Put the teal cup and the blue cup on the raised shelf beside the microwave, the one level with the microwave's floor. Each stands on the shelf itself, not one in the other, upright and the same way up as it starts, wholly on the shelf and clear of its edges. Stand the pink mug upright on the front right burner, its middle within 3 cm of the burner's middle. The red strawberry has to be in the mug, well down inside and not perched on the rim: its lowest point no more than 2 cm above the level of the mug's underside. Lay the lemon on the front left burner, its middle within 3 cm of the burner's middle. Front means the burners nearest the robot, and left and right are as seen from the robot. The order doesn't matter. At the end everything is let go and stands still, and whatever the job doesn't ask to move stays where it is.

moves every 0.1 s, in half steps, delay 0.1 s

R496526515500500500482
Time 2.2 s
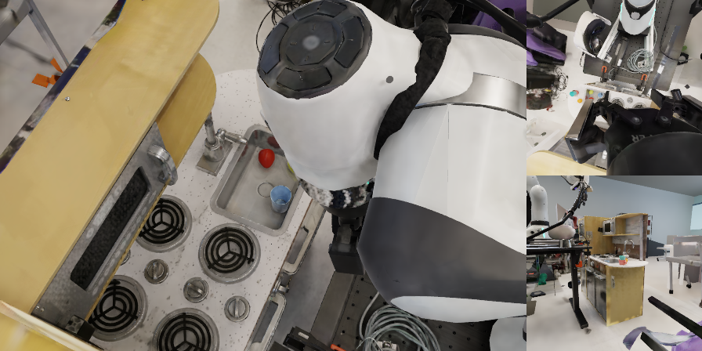C563 R531644310527596507484511402088e625551273

R492552529500502500482
R490576543500502500484
R491566541500502500494
R490568545
R488570549502502501500
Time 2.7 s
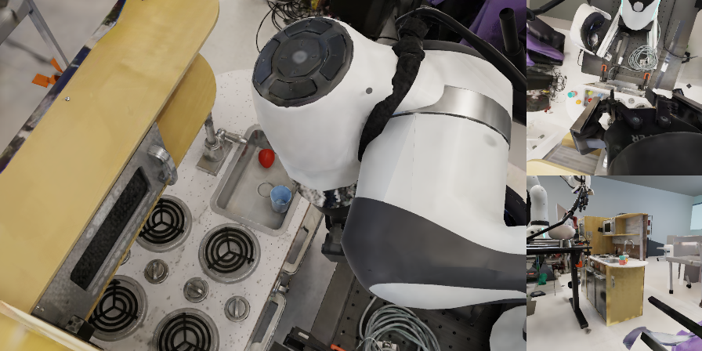C563 R530653313528596506483510402069e621550275

R487578556
R492560547
R492564547500502500500
R489568550
R487578556502502501500
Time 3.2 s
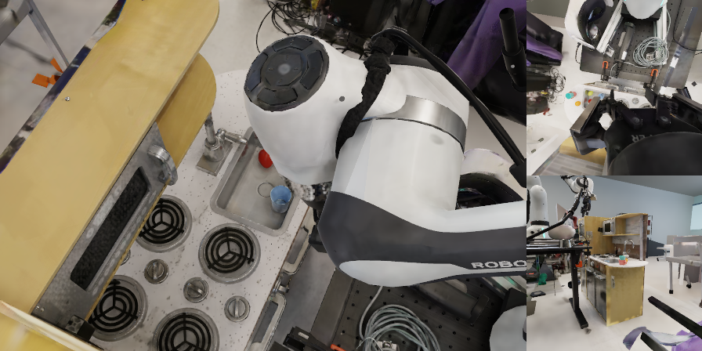C563 R528665320527596505481510402069e612549279

R490562545
R492566547500502500500
R488570549
R487578556500502503500
R489562547
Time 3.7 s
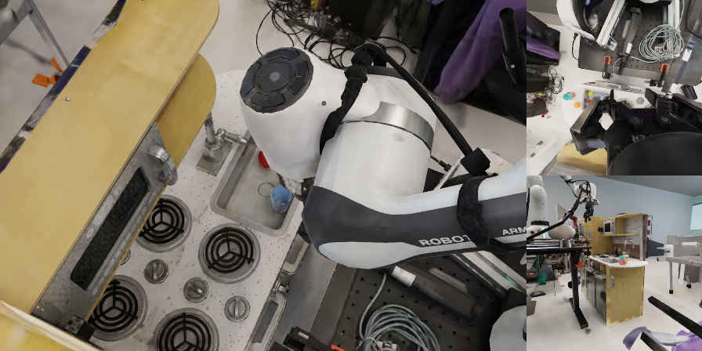C563 R526677327527596504479510403069e603550284

R490566548502502501500
R488568551502502501500
R483576558500504503500
R485558549
R482564552502504501500
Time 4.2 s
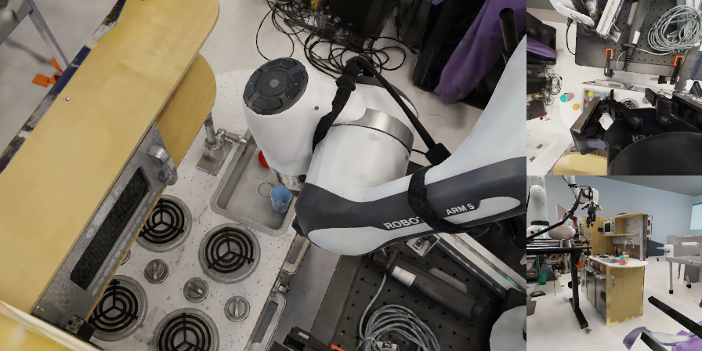C563 R525690333526597502476509403069e593552291

R480568555502504501500
R479578560502504504500
R484562551
R484566553500504503500
R481570557500506503500
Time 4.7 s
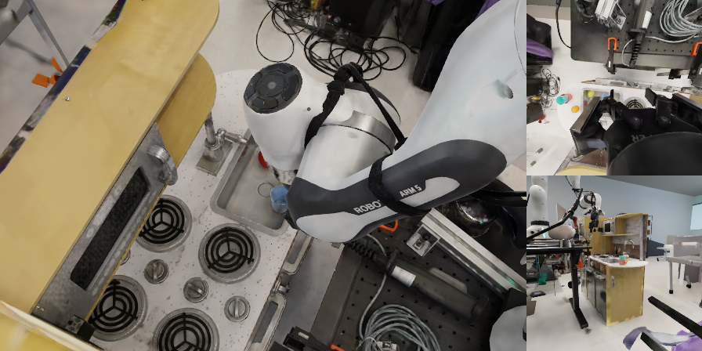C563 R523702340524597501473508404069e583556298

R479578562502506504500
R484562551
R484568553500506503500
R483572555501508506500
R479580562499510507500
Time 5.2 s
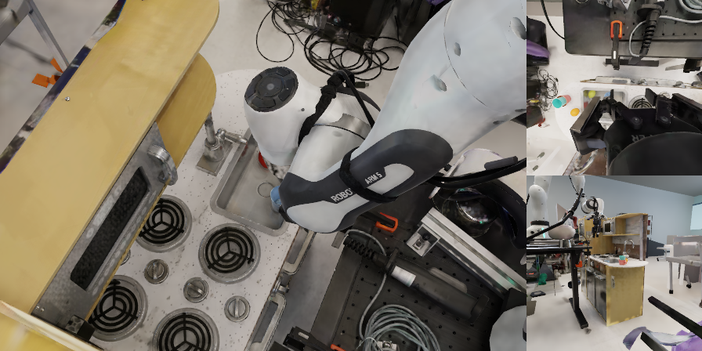C563 R521714347522598500468507405069e574562305

R484564551501508506500
R484570551499512507500
R481574551498514509500
R479580557499518512500
R482564547497514510500
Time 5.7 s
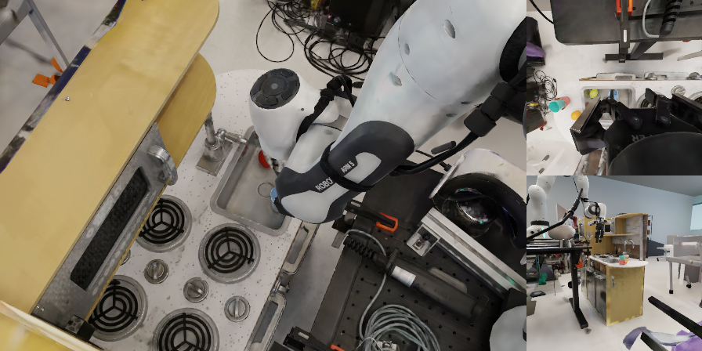C563 R520726355518598499462506408069e567570313

R482570547499514512500
R479576547499514512500
R478584548497516513500
R481568538497512510500
R480574535497510510500
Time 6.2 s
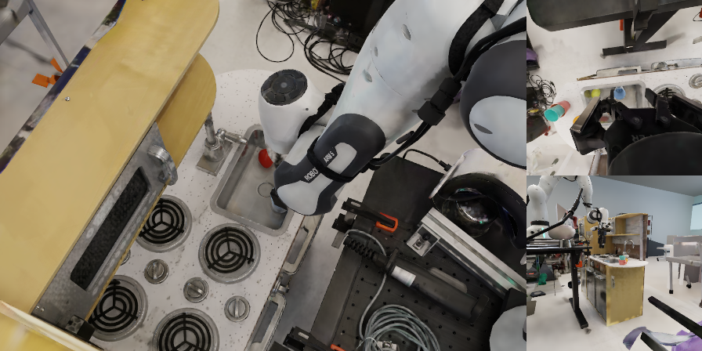C563 R519738363513599498453504412069e562579321

R478572531498508509500
R478572528498508509500
R480566525498508509500
R483556522498506509500
R484548518499504507500
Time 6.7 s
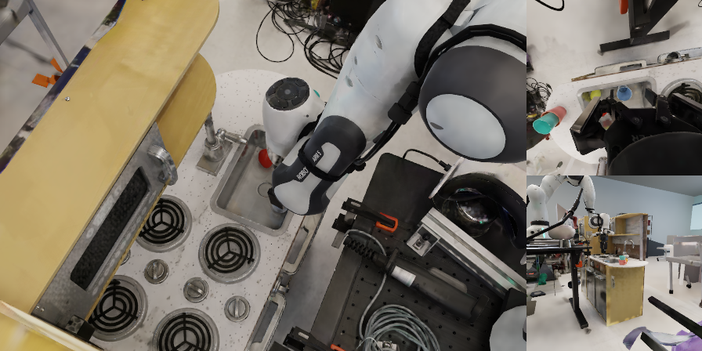C563 R517749368509600497448502415069e558589327

R486540515498504506500
R486532512
R487528510
R487526510
R488526509
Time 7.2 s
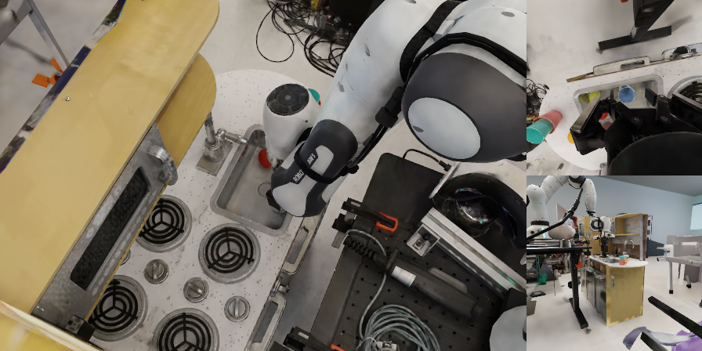C563 R516755369508600497447502416069e557594330

R489528507
R489524507
R491518505
R491512505
R491508505
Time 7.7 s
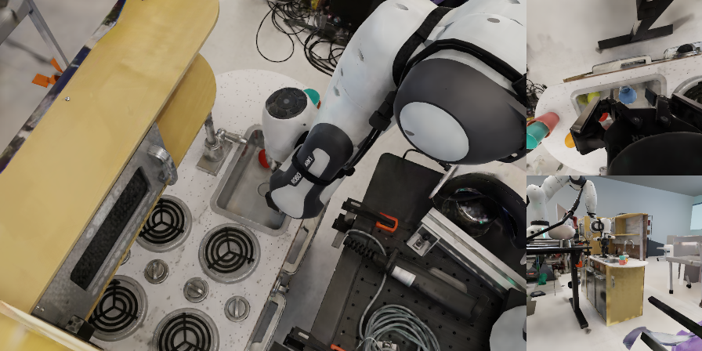C563 R516758370508600497446502416069e556597331

R492506504
R494504505
R495504504
R498504503
hold
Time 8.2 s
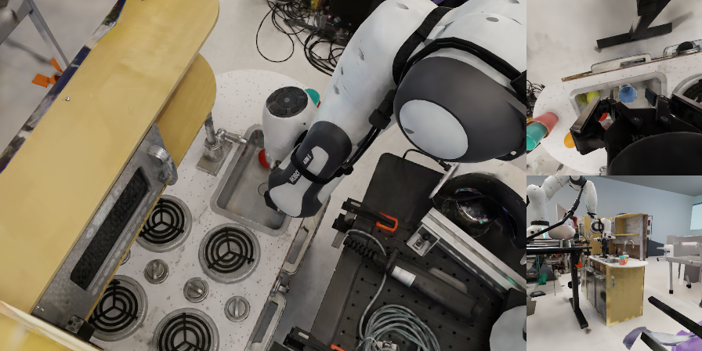C563 R515759370506600496446500416069e556598332

hold
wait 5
R494516505502502501500
R487528507502504501500
R481540511502506501500
R480542510502506501500
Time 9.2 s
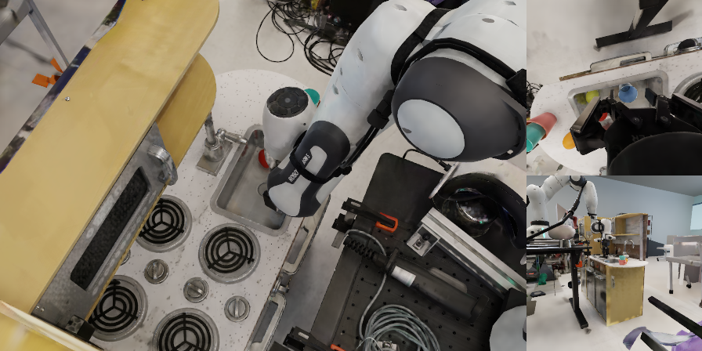C563 R514761371505600496445500416069e556599333

R483536509502506501500
R486532505
R489526504
R493524502
R493524502
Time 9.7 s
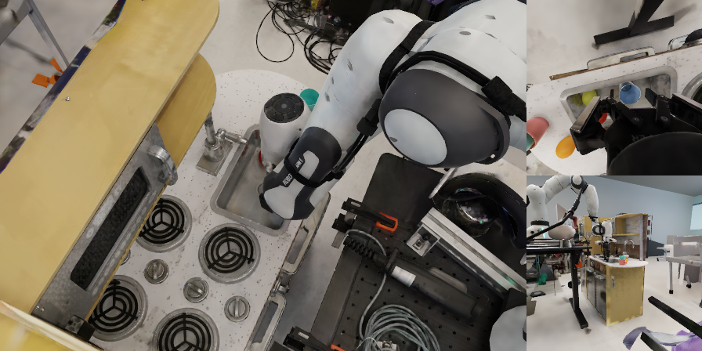C563 R512766372504600496444499417069e554605334

R494518501
R494518501
R494518501
R494514501
R496510499
